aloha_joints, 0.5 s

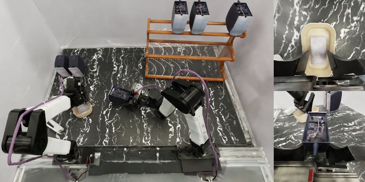R joints 40 121 34 81 -29 -2, 289 48 49, 35 93 -10, 94 -35 -1, 61. L joints -6 82 35 -11 -21 -28, 300 319 32, 54 31 -78, 49 -87 -1, 69. Camera -139 -20 849, 51 0 -86, -4 -100 -2
[-0.100, 1.429, 0.612, -0.186, -0.361, -0.486, 0.75, 0.707, 2.114, 0.599, 1.406, -0.501, -0.042, 0.66]

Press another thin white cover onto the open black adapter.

[-0.101, 1.429, 0.612, -0.193, -0.361, -0.486, 0.74, 0.707, 2.110, 0.600, 1.384, -0.503, -0.039, 0.43]
